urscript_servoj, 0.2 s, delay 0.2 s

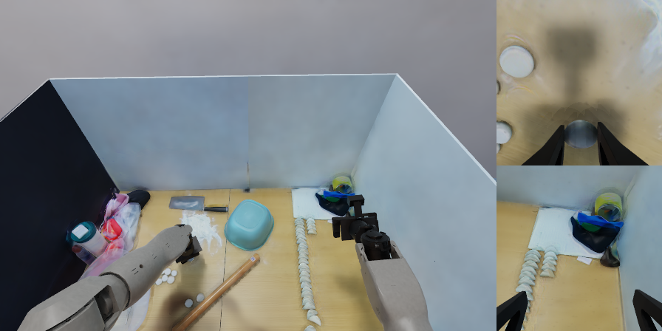R joints 6 -8 1 98 1 -41 0, 594 -277 290, 78 -7 -62, 3 -99 14, 89. L joints 35 29 -69 -43 115 29 -39, 573 302 34, 8 4 -100, 49 -87 0, 27. Torso joints -37. Base. Camera 157 61 1020, 68 0 -73, 0 -100 0
servoj([0.1041, -0.1414, 0.0123, 1.7102, 0.0090, -0.7103, -0.0013]) # right
rq_move(2) # right
servoj([0.6137, 0.5049, -1.2000, -0.7557, 2.0117, 0.5140, -0.6764]) # left
rq_move(180) # left
set_torso([-0.037])
set_base([0.000, 0.000, 0.0000])

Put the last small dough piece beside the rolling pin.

servoj([0.6092, 0.5112, -1.1980, -0.7656, 2.0148, 0.5140, -0.6833]) # left
rq_move(185) # left
